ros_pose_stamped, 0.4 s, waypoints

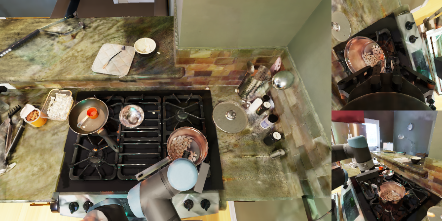R 307 -196 166, 22 -7 -97, -91 35 -23, 30. Camera 182 -134 915, 46 0 -89, -1 -100 0
pose: {position: {x: 0.3071, y: -0.1957, z: 0.1658}, orientation: {x: -0.565, y: 0.817, z: -0.091, w: 0.072}}
gripper: {position: 0.0296}

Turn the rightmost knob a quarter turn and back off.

pose: {position: {x: 0.2083, y: -0.2461, z: 0.1640}, orientation: {x: -0.388, y: 0.904, z: -0.072, w: 0.163}}
gripper: {position: 0.0304}
